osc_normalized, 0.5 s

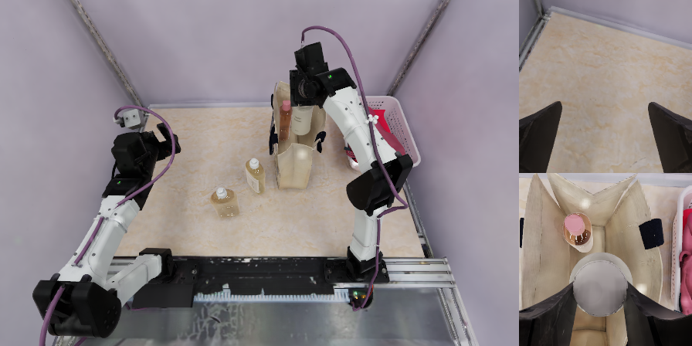R 487 -149 297, 76 -1 -65, 2 -100 4, 47. L 358 313 260, 95 14 -27, 18 -97 16, 91. Camera -111 -22 854, 50 3 -86, 0 -100 -3

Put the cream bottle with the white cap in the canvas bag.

[0.022, 0.019, -0.403, -0.001, -0.001, 0.003, 0.97, -0.045, -0.052, 0.001, 0.028, 0.048, -0.079, -0.22]
